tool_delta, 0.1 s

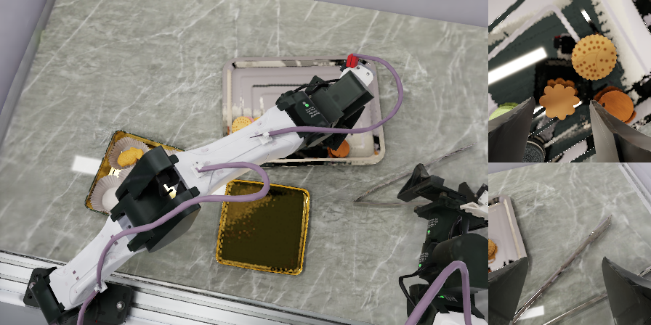R 358 650 126, 37 18 91, 92 9 -39, 83. L 160 732 265, 34 83 45, 81 -2 -59, 63. Camera 767, -1 97 24, 100 1 0

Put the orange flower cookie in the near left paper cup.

R500500500 L489498511501497500499
